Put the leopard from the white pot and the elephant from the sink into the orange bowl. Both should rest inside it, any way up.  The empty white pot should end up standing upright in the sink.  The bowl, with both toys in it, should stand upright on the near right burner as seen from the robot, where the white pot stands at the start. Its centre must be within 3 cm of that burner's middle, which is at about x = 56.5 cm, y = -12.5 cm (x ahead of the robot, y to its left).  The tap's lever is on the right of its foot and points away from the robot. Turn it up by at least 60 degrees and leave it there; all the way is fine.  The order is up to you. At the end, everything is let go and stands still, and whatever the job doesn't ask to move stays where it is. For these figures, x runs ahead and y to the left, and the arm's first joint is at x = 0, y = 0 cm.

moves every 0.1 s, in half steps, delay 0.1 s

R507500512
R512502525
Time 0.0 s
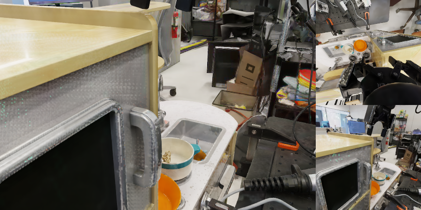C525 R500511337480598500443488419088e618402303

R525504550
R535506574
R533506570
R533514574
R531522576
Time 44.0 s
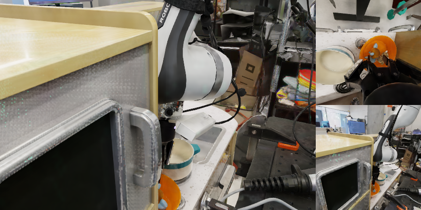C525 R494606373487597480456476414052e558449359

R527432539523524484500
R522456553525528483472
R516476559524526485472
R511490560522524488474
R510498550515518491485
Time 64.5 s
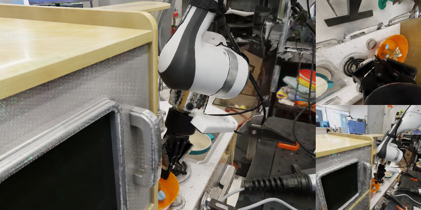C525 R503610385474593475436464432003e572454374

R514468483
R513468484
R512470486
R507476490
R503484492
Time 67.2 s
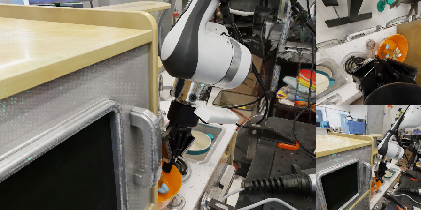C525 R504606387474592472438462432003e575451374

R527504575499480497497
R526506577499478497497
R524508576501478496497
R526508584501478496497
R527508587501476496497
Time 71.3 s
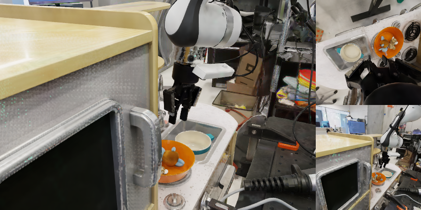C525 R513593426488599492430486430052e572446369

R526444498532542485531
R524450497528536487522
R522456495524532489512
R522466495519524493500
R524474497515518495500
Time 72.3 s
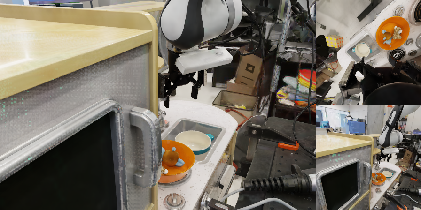C525 R515582429501599515412508453088e560438351

R514496490
R508496491
R503496495
hold
hold
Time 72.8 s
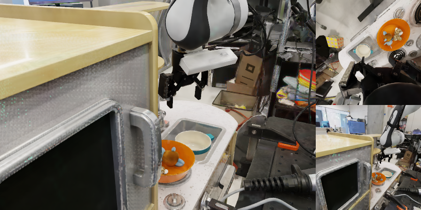C525 R517582427501599516412508453088e561436351

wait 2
R499502502
R499502502
R499502502
hold
R499502502
R499502502
R501504503e498504503
R506508506e498506503
R513514509497502498500e496510507
R521520512494502498500e493516510
R531530515491502496500e490522512
R535538516485500497500e487530516
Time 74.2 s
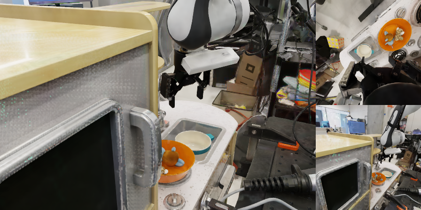C525 R519582428502599516411509455088e561437351

R538544518483498496500e483536518
R537548520481498500500e481542521
R537552520480496501500e478548522
R533556519478496505500e477554523
R531560518478494507500e476558525
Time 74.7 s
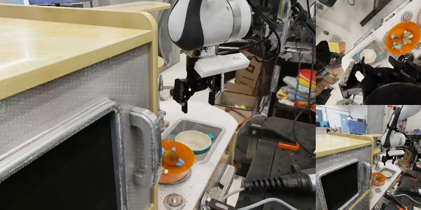C525 R529589431504600507411506455088e559441353

R524562518478492512500e476564525
R515564517480490516500e476568525
R507564519481490521500e476572525
R496562521483488525500e479574525
R486562524487484530500e479576525
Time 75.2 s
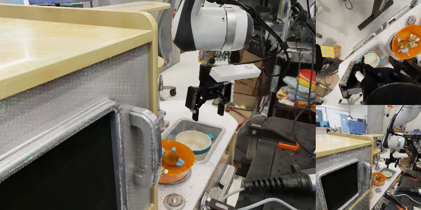C525 R536598433497600495412495454088e556449357

R473558530491482535500e480578523
R464556536498480539500e483580522
R455552542503478543500e484582521
R446548549510476547500e487584520
R441542557516474549500e488584518
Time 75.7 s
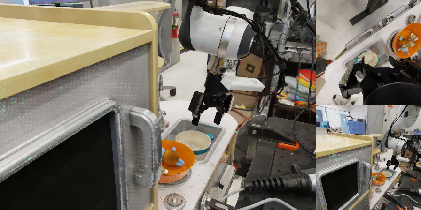C525 R534605437477597490419475447088e554460360

R435536562523474549500e491584518
R433528569529472548500e493582517
R429522571534472546500e495582516
R429514575537472546500e498580513
R431508576541474544500e500578512
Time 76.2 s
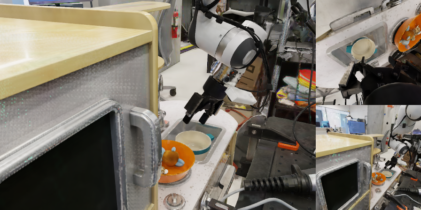C525 R524608447451587498436463432088e552471363

R433502576545474541500e501576513
R437498574547476538500e502572511
R440494569548476536500e503568509
R445492565547480534500e506566509
R450490561545482530500e506562509
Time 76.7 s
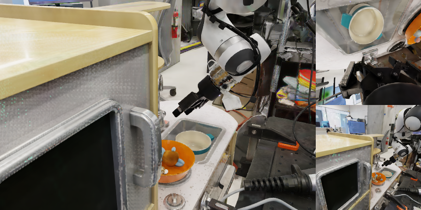C525 R514606459432572510455469416088e552480364

R456490555541484525500e507556507
R464490548539486521500e507550507
R470490542534488518500e508544506
R476494532528492516500e507538504
R483498525521494512500e507532504
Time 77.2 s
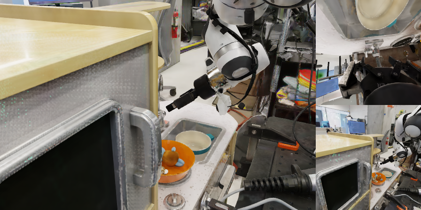C525 R507602467422560518465483408088e552486364

R490504519515496510500e507526504
R493506514510496507500
R494506513508498506500
R497506512508498506500
R497506512508500506500
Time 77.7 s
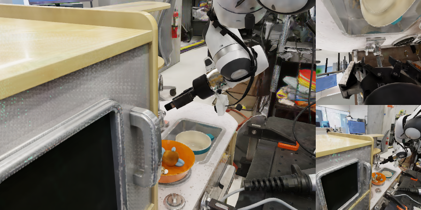C525 R506601469421558519467486406088e552488364

R499506509507500504500
R500506507
R501502506
R499498504
R499496504
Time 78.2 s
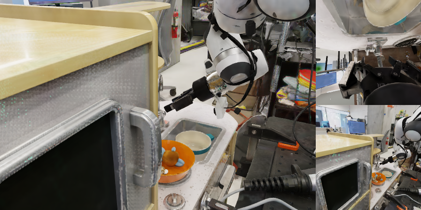C525 R506603469420556521468489406088e553490364

R501494503
R502496501
hold
hold
hold
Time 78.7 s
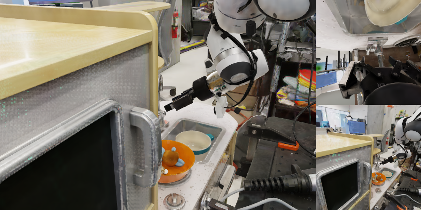C525 R506602470419555521468489406088e553490365

hold
R489502502
R477506506
R461512512
R447522518
R445532521497502501500e527542520
R447538522e534548525
R454540522494502498500
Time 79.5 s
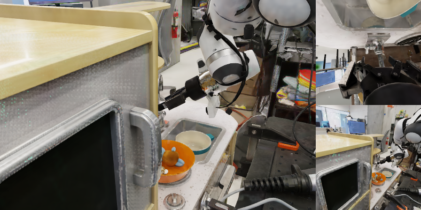C525 R498603471418554521469490405088e554493365

R461540522495502497500
R469540518495502497500
R473544511496502495500
R480546506494502494500
R484544502494502494500e534540518
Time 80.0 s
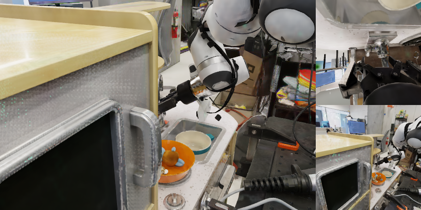C525 R492607474418553521469490405088e558500368

R489536502495502497500e533530519
R492528502
R495522504
R496522502
R493524493
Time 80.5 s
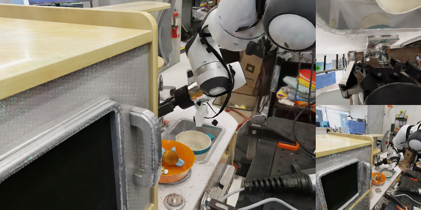C525 R490611474418553521468488406088e562504370

R490522486500500493500
R492520487500500493500e507502504
R495516489500500493500e507500504
R496512492
R496510492
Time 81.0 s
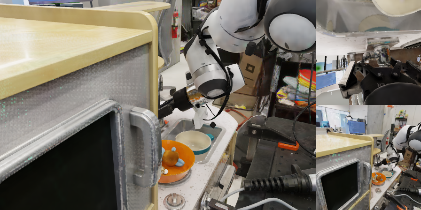C525 R490613474418553521468488406088e563505370

R496510492
R496508492
R496506492
R496504492
R496504492
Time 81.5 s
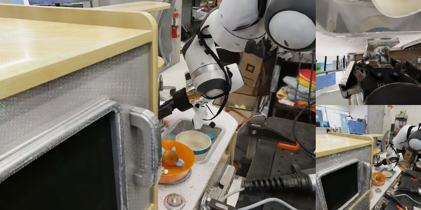C525 R490613474419555521468489406088e563505371

R496504492
R496504492
R496504492
R496504492
R496504492
R496504492
R496504492
R496496492
R494488491
R494480491
R494470491
R497464491
R498458489
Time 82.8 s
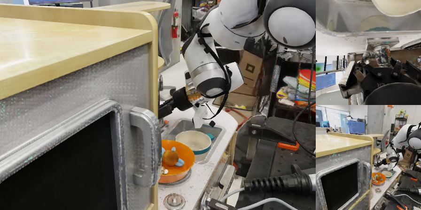C525 R490613473419555521467489406088e563503371

R500456488e485436505
R504454486e487432506
R507454486
R511454483
R514458483
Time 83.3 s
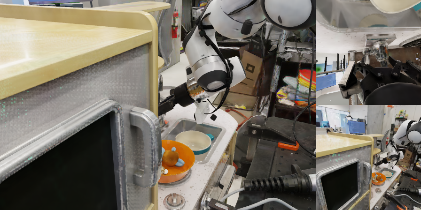C525 R491609473420556521467489406088e562497372

R518460480
R520462480
R524464478
R527468477
R527472477
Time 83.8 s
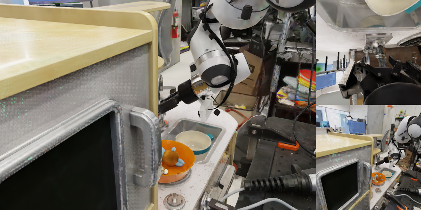C525 R495606472420556521467489406088e561491372

R528476475
R528480475
R520480480
R514480483
R507480486
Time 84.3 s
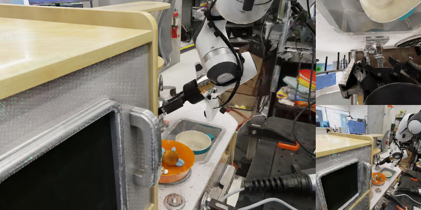C525 R499606470420557521467489406088e561487372

R504480486
R507478497498498506500
R510478507498498506500
R516476508499500502500
R522472510497500498500
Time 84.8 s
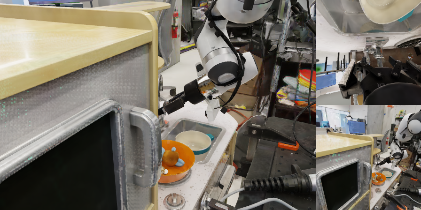C525 R499606470420557521468489406088e561486372

R532466506497504491500
R540460505494506484500
R548454503493510478500
R555452500492512473500
R555456500492512476500
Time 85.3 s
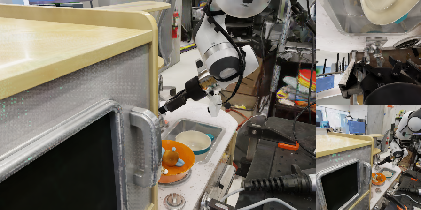C525 R501604469424562519468489406088e560483372

R555460500493512478500
R549470506494512484500
R544476510496512488500
R541482515498512492500
R539484516499510494500
